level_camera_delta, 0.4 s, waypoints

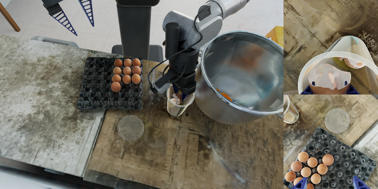R -162 383 406, 36 84 -40, -83 9 -56, 53. L 147 639 318, 5 96 -26, -50 25 83, 36. Camera 783, 0 89 46, 100 0 0

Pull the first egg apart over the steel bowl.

R500500500500500500501 L513543507505498497493
